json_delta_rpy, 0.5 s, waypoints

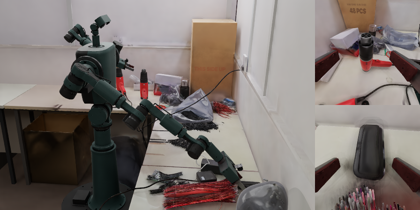R 773 -438 17, 67 3 -74, 6 -100 2, 86. L 62 720 258, 90 16 -41, 17 -99 0, 85. Camera 519 -1713 847, -10 93 -34, 99 10 0

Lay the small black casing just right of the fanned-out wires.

{"right": {"position": {"x": 0.2, "y": -0.6, "z": 0.6}, "rotation": {"roll": -0.5, "pitch": 0.6, "yaw": 0.0}, "grip": 0.34}, "left": {"rotation": {"roll": 0.1, "pitch": 0.4, "yaw": -0.3}, "grip": 1.00}}
